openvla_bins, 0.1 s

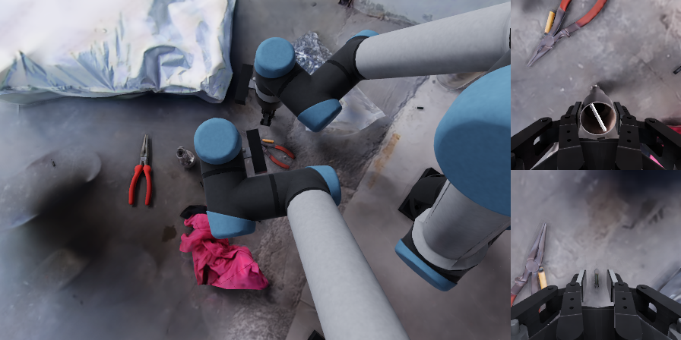R 38 -161 865, 1 18 98, 21 -96 17, 26. L -61 -1 784, 0 17 99, 21 96 -16, 37. Camera 860, 0 -17 -98

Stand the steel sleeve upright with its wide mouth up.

128 128 130 128 128 128 77 128 128 129 128 128 128 0
